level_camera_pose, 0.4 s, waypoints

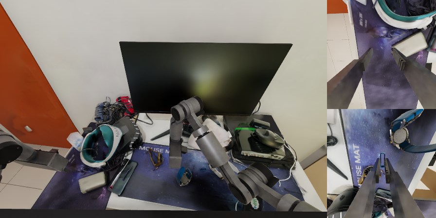R 46 621 321, 0 100 0, -5 1 -100, 9. L -438 603 269, 2 99 17, 99 1 -15, 40. Base. Camera 716, 0 68 73, 100 0 0
R511655330500600500495501400009 L391651317502599517599501485040 B500500500

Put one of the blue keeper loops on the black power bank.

R541655336488599510484508402000
